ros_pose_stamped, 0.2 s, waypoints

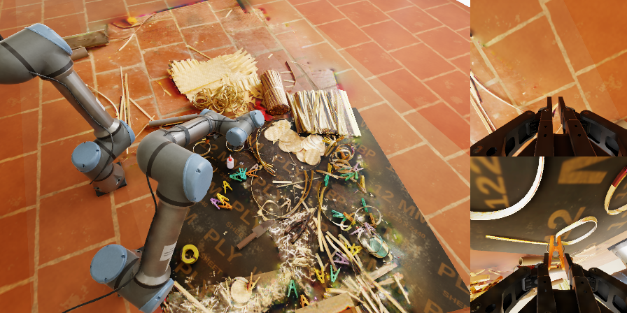R 524 205 52, -57 48 -66, -80 -51 31, 26. L -183 812 278, 0 0 -100, -86 50 0, 12. Camera 311 -507 1051, 23 47 -85, 89 -45 0
right_pose: {position: {x: 0.5240, y: 0.2050, z: 0.0516}, orientation: {x: -0.769, y: 0.490, z: 0.407, w: 0.055}}
right_gripper: {position: 0.0260}
left_pose: {position: {x: -0.1827, y: 0.8124, z: 0.2777}, orientation: {x: 0.498, y: -0.867, z: -0.001, w: 0.002}}
left_gripper: {position: 0.0120}

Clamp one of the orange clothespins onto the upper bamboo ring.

right_pose: {position: {x: 0.5233, y: 0.2042, z: 0.0467}, orientation: {x: -0.769, y: 0.491, z: 0.407, w: 0.055}}
right_gripper: {position: 0.0309}
left_pose: {position: {x: -0.1828, y: 0.8124, z: 0.2776}, orientation: {x: 0.499, y: -0.867, z: -0.001, w: 0.003}}
left_gripper: {position: 0.0113}
